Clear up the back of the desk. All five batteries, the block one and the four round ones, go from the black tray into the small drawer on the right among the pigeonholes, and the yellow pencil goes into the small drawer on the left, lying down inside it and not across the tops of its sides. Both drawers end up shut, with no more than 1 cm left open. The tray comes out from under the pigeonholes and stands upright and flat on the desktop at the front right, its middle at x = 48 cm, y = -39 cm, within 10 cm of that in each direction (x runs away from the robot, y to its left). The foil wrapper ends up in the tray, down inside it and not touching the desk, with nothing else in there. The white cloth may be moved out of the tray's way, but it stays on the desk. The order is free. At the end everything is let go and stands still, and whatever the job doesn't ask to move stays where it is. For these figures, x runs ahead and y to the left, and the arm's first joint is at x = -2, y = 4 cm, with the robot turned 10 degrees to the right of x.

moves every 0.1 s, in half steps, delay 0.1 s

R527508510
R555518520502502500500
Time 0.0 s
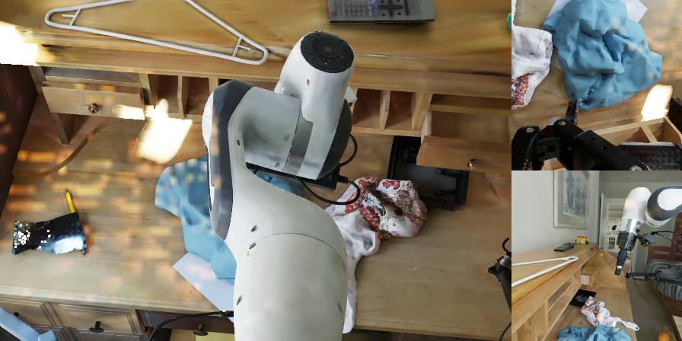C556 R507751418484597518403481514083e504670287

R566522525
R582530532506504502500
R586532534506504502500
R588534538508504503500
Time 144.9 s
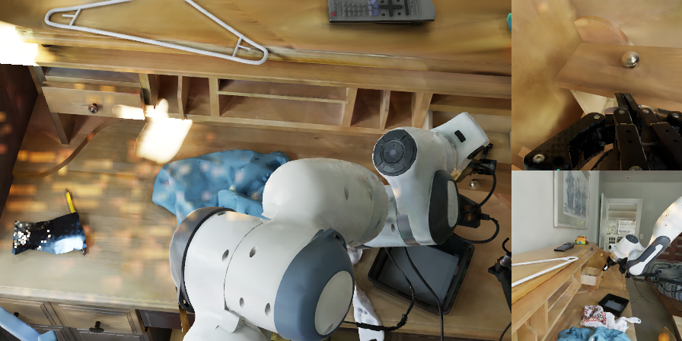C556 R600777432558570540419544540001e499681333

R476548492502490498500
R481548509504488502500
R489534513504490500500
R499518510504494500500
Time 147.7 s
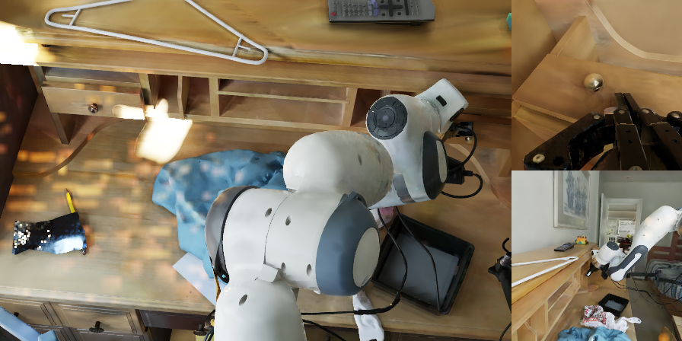C556 R597787462553571545416542533001e509692350

R508498533
R508498533
R508498533
R508498533
R500498506502500498500
R493500480
R487502453500500498500
R479504428498498500500
R449510428494492506500
R422514439487486509500
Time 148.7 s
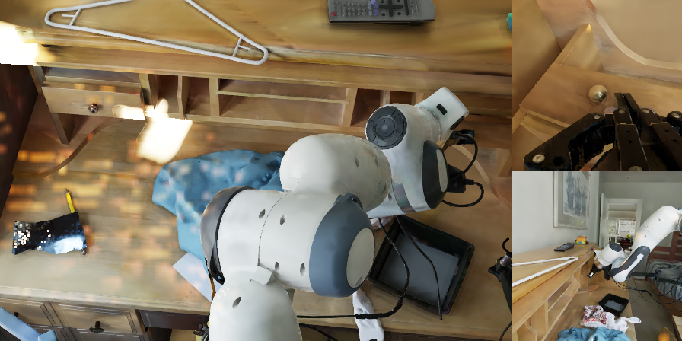C556 R597789457554571545416543532001e507691348

R403516447485480513500
R419508460485482511500
R416512466483482511500
R414512470481480511500
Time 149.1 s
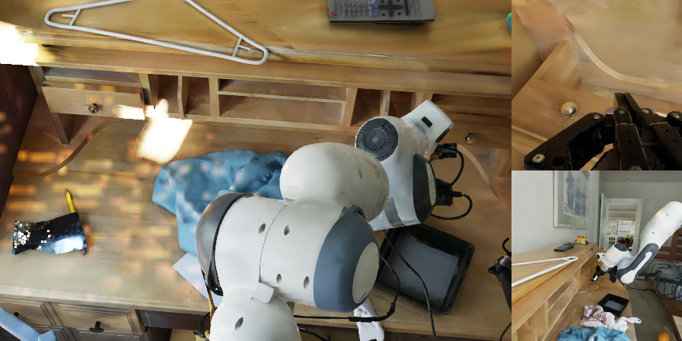C556 R585792450546577544411540522001e507685341

R408518472479478513500
R426514475481482511500
R426512475481482511500
R424512475481482511500
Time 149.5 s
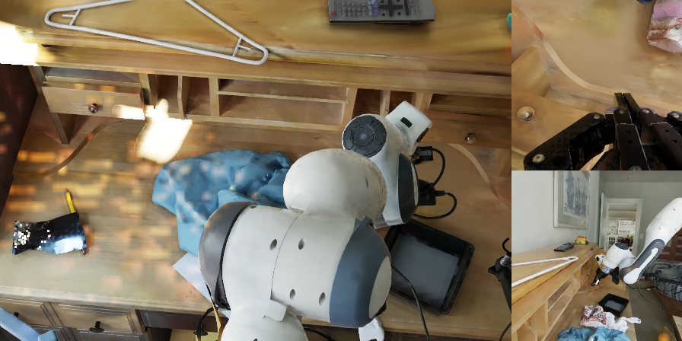C556 R572796448537583542407536510001e509682336

R413518476479480511500
R429514479483484509500
R427516479483484509500
R425518479481482511500
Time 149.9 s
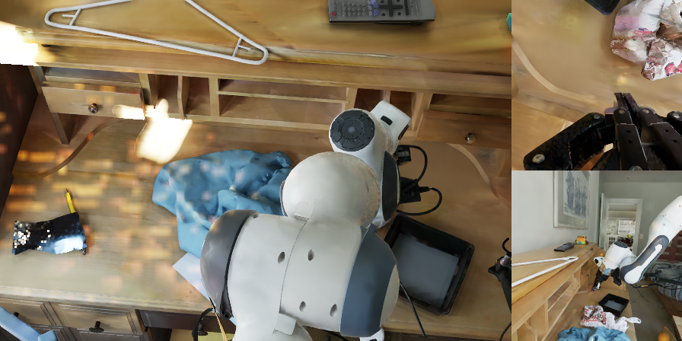C556 R561798447530588538405532499001e510680333

R415522478479480511500
R431516481483484509500
R429514481483484507500
R427514481483482507500
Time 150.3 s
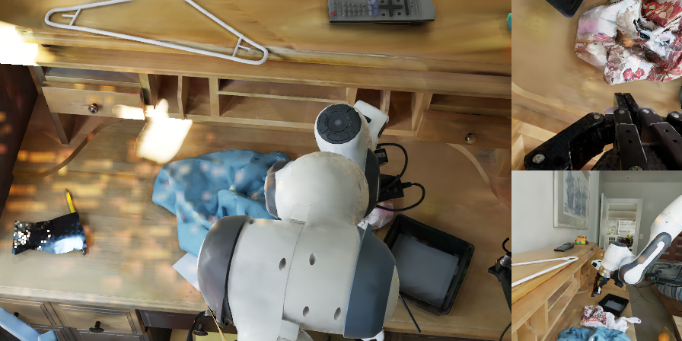C556 R549801445522592534405527487001e509679331

R417516480481478509500
R435514484485484507500
R433512483486482505500
R429512483488480503500
